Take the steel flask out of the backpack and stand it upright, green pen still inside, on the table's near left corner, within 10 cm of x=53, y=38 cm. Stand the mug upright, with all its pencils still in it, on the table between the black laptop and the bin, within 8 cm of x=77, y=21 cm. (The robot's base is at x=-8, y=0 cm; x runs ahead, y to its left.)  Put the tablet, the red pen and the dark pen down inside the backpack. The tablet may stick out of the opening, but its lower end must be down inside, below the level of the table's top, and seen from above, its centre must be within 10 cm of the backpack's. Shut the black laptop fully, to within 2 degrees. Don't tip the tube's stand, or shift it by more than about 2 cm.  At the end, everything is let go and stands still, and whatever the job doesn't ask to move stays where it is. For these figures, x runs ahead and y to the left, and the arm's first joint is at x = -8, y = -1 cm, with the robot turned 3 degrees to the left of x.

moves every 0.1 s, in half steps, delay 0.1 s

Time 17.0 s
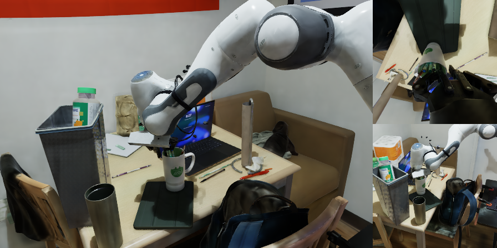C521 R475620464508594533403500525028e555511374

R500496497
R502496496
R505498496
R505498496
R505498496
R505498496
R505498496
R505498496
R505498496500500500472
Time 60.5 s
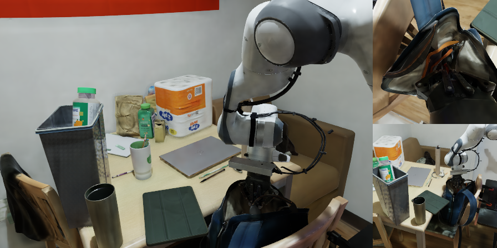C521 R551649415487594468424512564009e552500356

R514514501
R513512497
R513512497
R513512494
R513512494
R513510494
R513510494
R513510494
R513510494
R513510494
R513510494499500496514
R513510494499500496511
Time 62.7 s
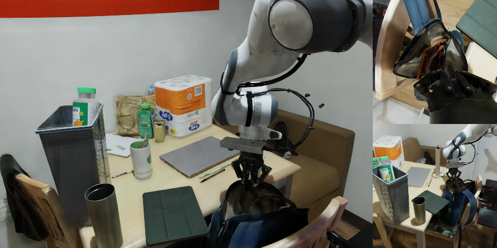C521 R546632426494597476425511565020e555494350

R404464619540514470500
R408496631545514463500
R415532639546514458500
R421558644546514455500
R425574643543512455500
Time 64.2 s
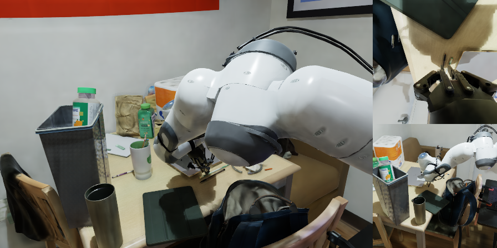C521 R516643472532591526437500578020e527534353

R493482495
R499486493
R502492493
R503498495
R505502496
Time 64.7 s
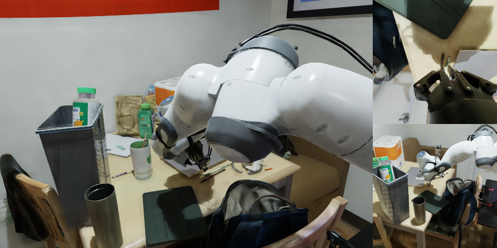C521 R514640472533591525438501578020e528532353

R503504497
R502504496
R502504496
R502504496
R500504497
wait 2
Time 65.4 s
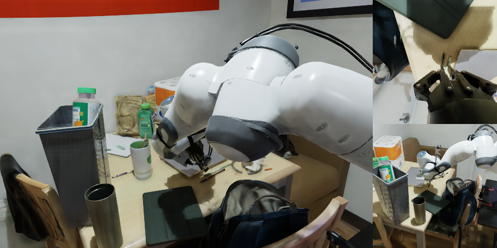C521 R515641472533591524438501579020e528532353

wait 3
R500518497
R502538496503496503500
R504550499
R507556505
R509550511
R508546519
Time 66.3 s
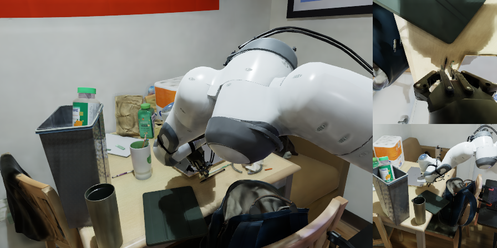C521 R515647470532591525437501578020e528533353

R508538522
R505534522
R499526521
R495520519
R495516519
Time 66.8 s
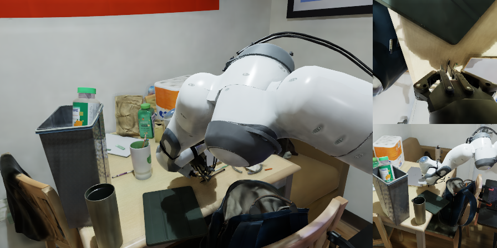C521 R517651470533591525437501577020e528535354

R495514519
R495514519
R497514518
R499512514
R499508508
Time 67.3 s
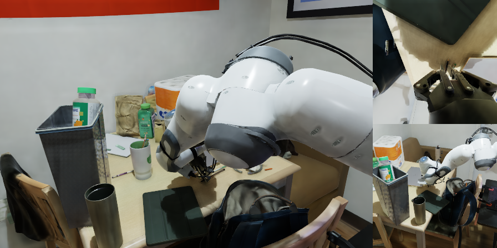C521 R516652471531592526437499578020e527536355

R501504504
hold
hold
hold
hold
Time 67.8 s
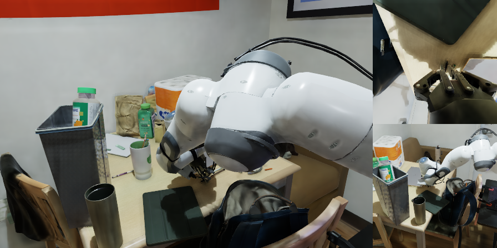C521 R516653472531591526437500577020e527538356

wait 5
R500498497499500498480
R500498497499500498480
R500498497499500498484
R500498497499502498493
R500498497499502498494
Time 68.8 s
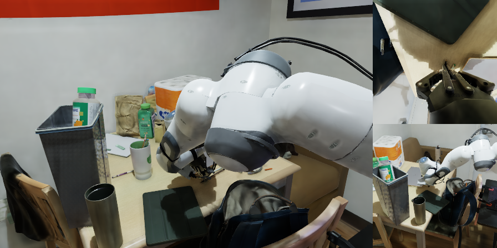C521 R516653473531591526437500577007e527538356

R500498497499502498494
hold
hold
hold
hold
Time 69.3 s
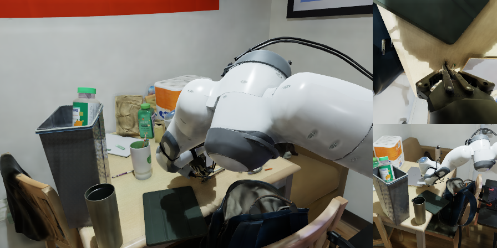C521 R516653472531592525437500578007e527538356

hold
hold
R495474497
R491446492
R482416465497500505494
R474396436490500510494
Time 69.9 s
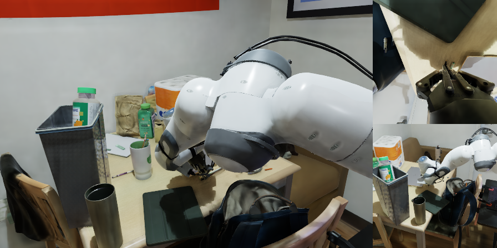C521 R516649473532591526437500577007e527536354

R471390385477498519494
R472392345466496528494
R475398317458494534494
R476404303453492538494
R476406296452492539494
